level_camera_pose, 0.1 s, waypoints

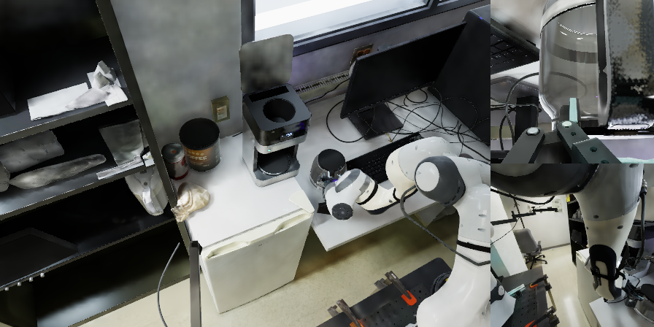R 366 1255 835, 12 58 80, -99 0 15, 59. Camera 1267, 0 81 58, 100 0 0
R591814459512558580401500515059

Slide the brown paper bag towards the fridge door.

R591807455512559580401499515064
